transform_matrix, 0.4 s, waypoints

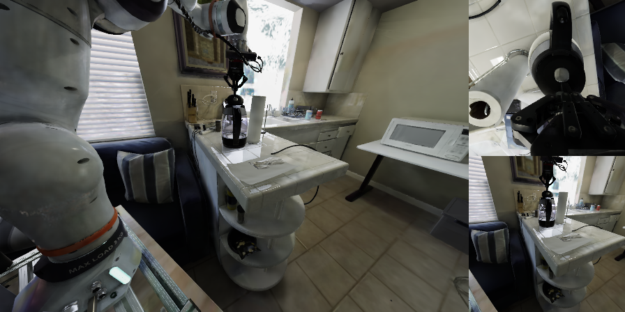R 669 78 290, 6 8 -100, -67 75 2, 0. Camera 26 -373 288, 75 51 -42, 57 -82 3
matrix: -0.743 -0.666 0.058 0.669 -0.662 0.745 0.079 0.078 -0.096 0.020 -0.995 0.290; gripper: 0.000

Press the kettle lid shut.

matrix: -0.746 -0.662 0.071 0.696 -0.658 0.749 0.074 0.096 -0.102 0.009 -0.995 0.267
